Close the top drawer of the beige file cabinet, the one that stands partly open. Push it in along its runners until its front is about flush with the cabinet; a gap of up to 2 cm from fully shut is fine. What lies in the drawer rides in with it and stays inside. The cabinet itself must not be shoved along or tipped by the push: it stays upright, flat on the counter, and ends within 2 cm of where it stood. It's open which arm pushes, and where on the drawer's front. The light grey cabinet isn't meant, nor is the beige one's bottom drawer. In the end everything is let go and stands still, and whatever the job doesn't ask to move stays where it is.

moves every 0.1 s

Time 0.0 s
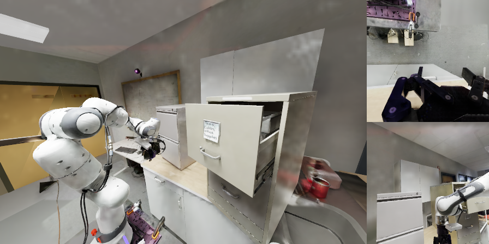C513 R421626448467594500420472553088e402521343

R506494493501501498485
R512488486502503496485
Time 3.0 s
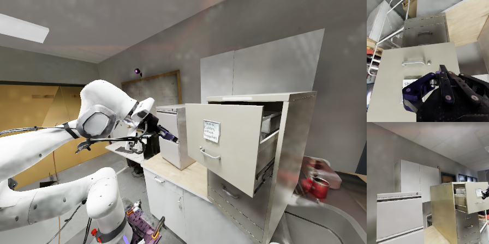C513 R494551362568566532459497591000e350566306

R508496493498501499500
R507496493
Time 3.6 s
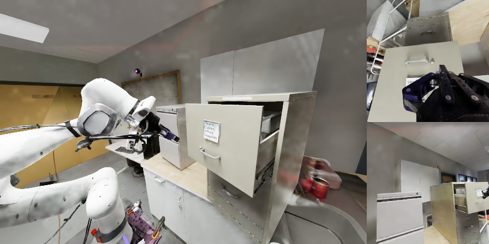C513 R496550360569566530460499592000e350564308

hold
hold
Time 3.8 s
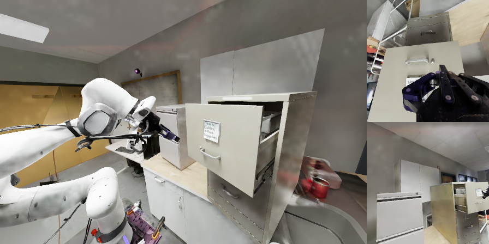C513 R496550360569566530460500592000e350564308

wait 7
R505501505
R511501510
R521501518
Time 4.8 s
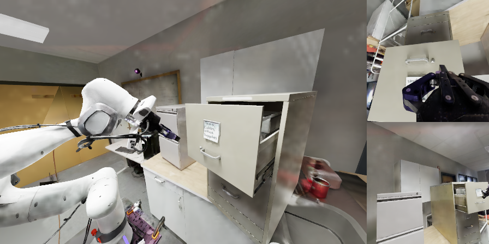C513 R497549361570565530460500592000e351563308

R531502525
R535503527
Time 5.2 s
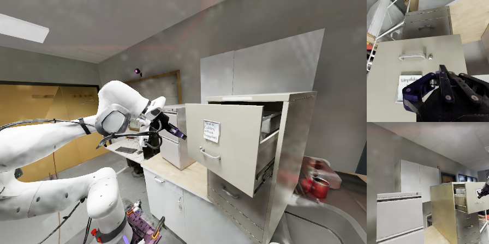C513 R505550367570565531459501591000e356555309

R529499521
R525498518
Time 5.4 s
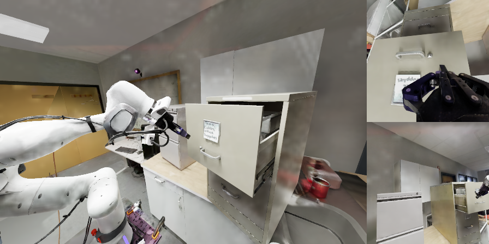C513 R509551370569565531459501591000e359551310

R522497516
R520498515
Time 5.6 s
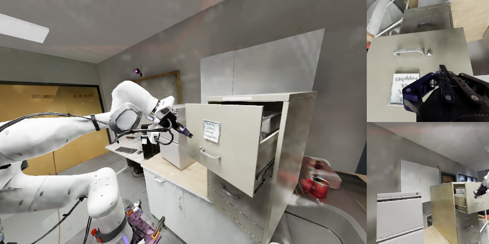C513 R511550371569565531459501591000e361549311

R518498514
R518498515
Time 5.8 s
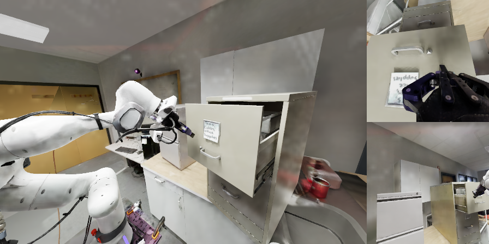C513 R514550373569565530459501591000e364546312

R517498515
R519498516
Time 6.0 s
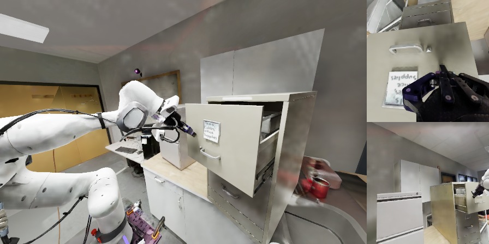C513 R516550374569565530459501591000e365544312

R520498517
R527498523
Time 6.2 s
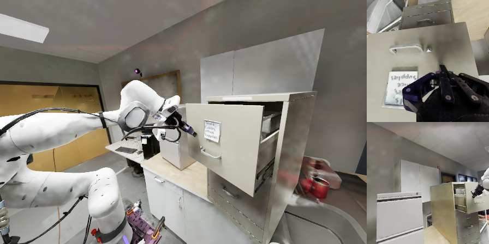C513 R517550374569566530459501591000e367543313

R534498528
R544498535
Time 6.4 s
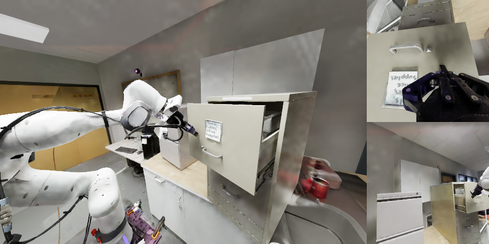C513 R519550376569566530459502591000e369541314

R552498540
R546498536
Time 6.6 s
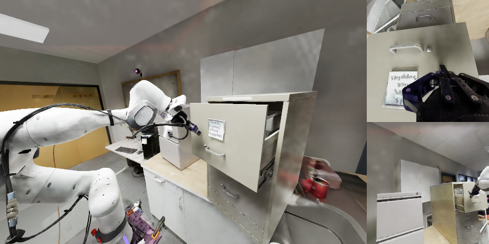C513 R524550379569566530459502591000e373538315

R549498538
R550498539
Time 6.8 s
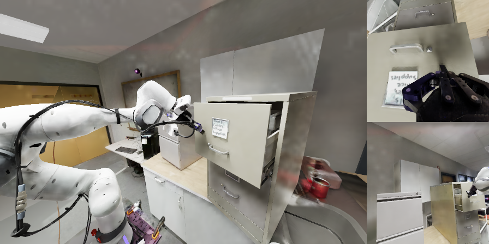C513 R529550383569566530459502591000e378534318

R548498538
R551498540502502500500
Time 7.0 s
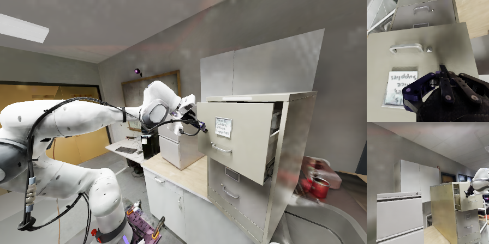C513 R534550386569566530459502591000e383531321

R553499542502502500500
R547499537503502500500
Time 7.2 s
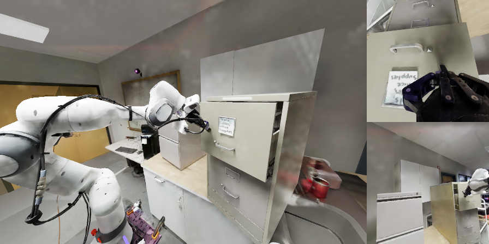C513 R539550390569566529459503591000e388528324

R546499537503502501500
R544499535503502501500
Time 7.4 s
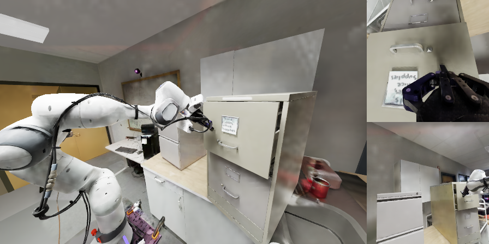C513 R544550393569566530459502591000e392526327

R536499529503502501500
R533498528503502501500
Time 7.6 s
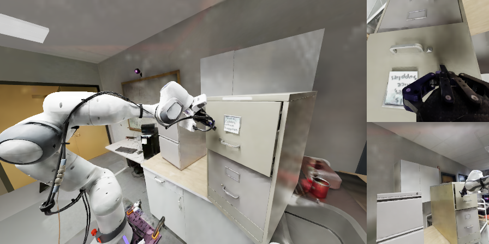C513 R547550396569566529459502591000e396525330

R530499526503502500500
R526498523503501500500
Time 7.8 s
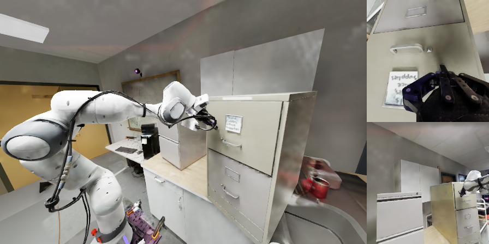C513 R550550397569566529459502591000e399524332

R524498522
R523498520
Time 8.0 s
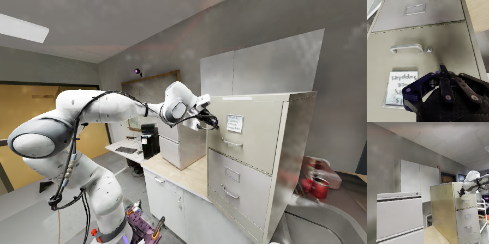C513 R552550399569566529459502591000e400523333

R521498520
R516498516
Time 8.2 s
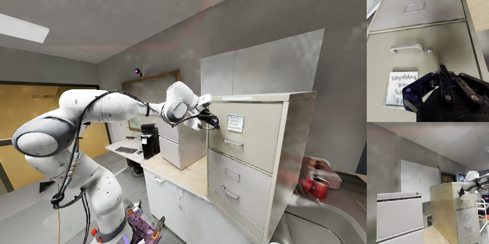C513 R553550399569566529460501591000e401523334

R511498512
R509498511
R507498510
R507498510
R507498510
R507498510
R507498510
R507498510
R507498510
R507498510
R507498510
R507498510
R507498510
R507498510
R507498510
R507498510
R497492502
R486486495
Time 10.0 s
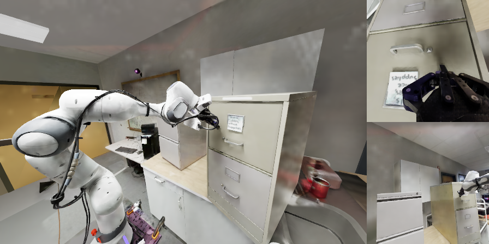C513 R553550399569566530460501592000e401523333

R473473485502501500540
R459464477501501500540
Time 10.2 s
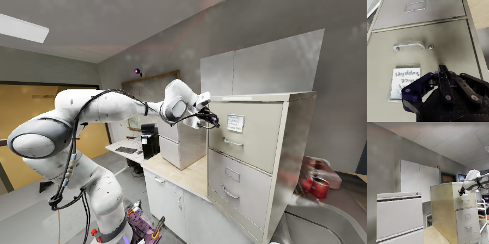C513 R551546397570565530460501592008e399524332

R450461473500500501540
R446461472500500502540
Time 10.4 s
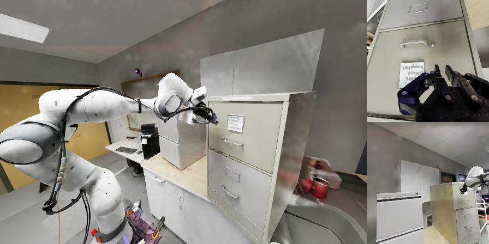C513 R547541394570564530460501592021e395525329

R454471478500500502540
R463480484500500502540
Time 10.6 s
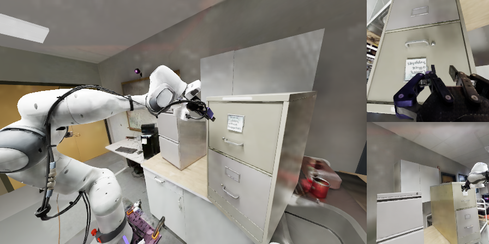C513 R539534388570564531460499592043e389528324

R476492493499500502540
R486501500498500502540
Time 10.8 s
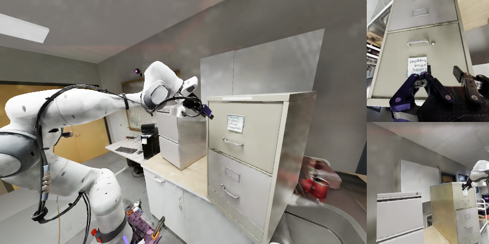C513 R536531387571564531460499592060e387529323

R491506503498500502532
R493507504498500502524
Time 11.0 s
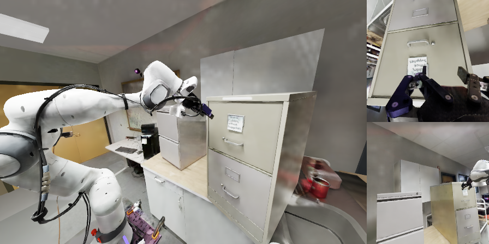C513 R536531387570564531460499592077e386529322

R494507503498500502515
R494506503498500502506
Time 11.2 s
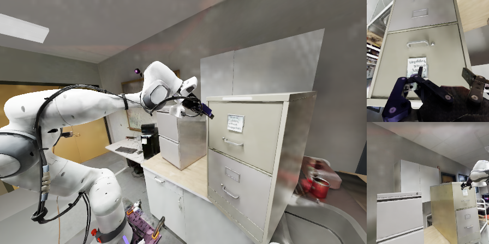C513 R536532387570564531460499592088e386529323

R495505503
R496503501
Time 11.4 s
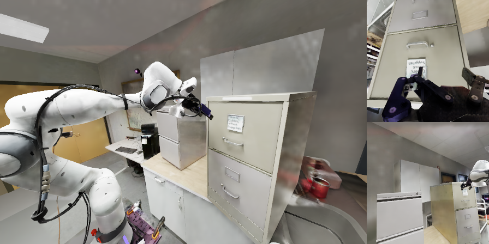C513 R535533387570565530460500592088e386529323

R498501500
hold
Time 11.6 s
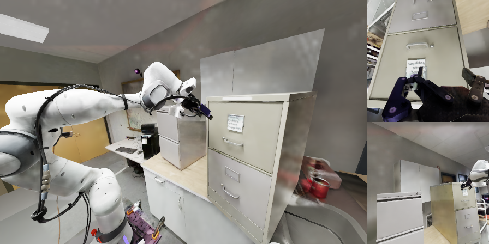C513 R534533387569566530460501592088e386529323

hold
hold
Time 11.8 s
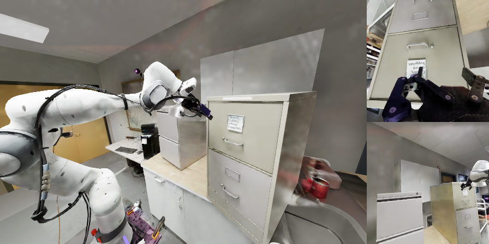C513 R535533387569566530460501592088e386529323

hold
hold
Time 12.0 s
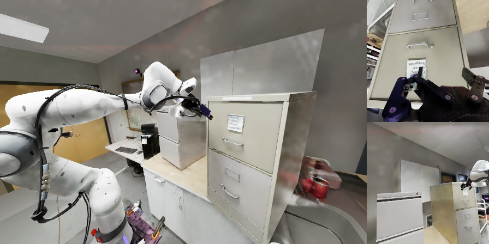C513 R535533387569566530460501592088e386529323

hold
hold
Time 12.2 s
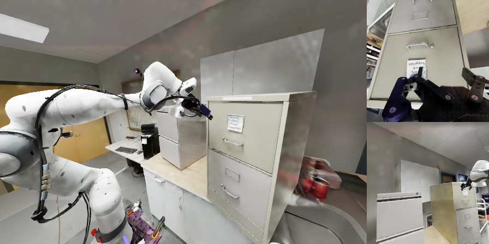C513 R535533387569566530460501592088e386529323

hold
hold
